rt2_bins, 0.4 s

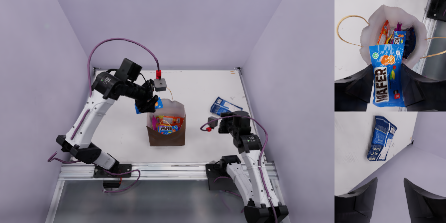R 230 -332 200, 76 0 -65, 65 0 76, 55. L 220 74 351, 14 -68 -72, -97 -23 2, 51. Camera -163 14 969, 49 -1 -87, -1 -100 1

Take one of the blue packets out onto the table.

0 128 128 128 128 128 128 96 144 165 134 129 129 166 122
